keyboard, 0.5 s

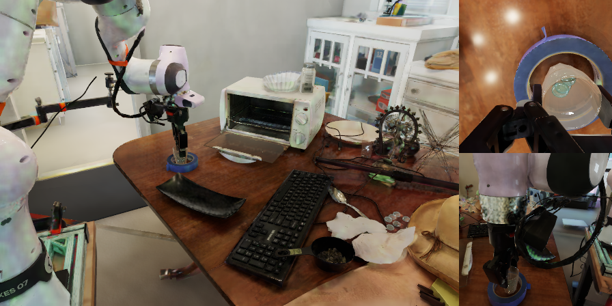R -173 485 944, -2 100 -2, -34 2 94, 52. Camera 542, -1 46 89, 100 1 0

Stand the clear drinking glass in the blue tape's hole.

> a1 f1 s1 z22
